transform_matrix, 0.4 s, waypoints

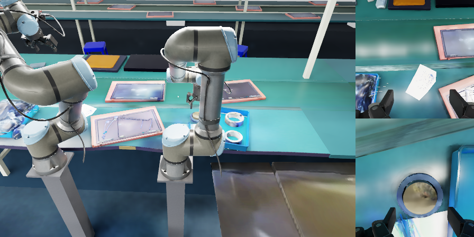R 415 -418 75, 0 0 -100, -20 -98 0, 82. L 373 369 438, 49 0 -87, 0 -100 0, 87. Camera -780 -355 881, 80 4 -59, 5 -100 0
right matrix: 0.980 -0.197 0.000 0.415 -0.197 -0.980 0.005 -0.418 -0.001 -0.005 -1.000 0.075; gripper: 0.082
left matrix: 0.871 0.000 0.492 0.373 -0.002 -1.000 0.003 0.369 0.492 -0.004 -0.871 0.438; gripper: 0.087

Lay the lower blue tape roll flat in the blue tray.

right matrix: 0.981 -0.196 0.000 0.422 -0.196 -0.981 0.004 -0.419 -0.001 -0.004 -1.000 0.031
